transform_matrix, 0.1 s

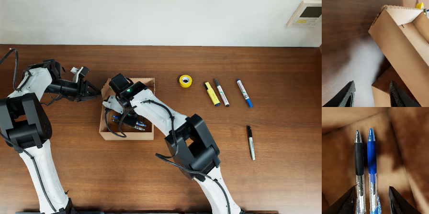R 369 94 37, 8 24 -97, 95 -32 0, 38. L 468 231 48, 11 -78 -61, -8 -62 78, 40. Camera 44 -31 835, 43 0 -90, 1 -100 1
right matrix: 0.315 0.946 0.081 0.369 0.916 -0.325 0.235 0.094 0.249 0.000 -0.968 0.037; gripper: 0.038
left matrix: 0.991 -0.082 0.108 0.468 0.034 -0.619 -0.784 0.231 0.131 0.781 -0.611 0.048; gripper: 0.040

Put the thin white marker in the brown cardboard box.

right matrix: 0.315 0.946 0.080 0.367 0.916 -0.325 0.234 0.090 0.247 -0.001 -0.969 0.069; gripper: 0.039
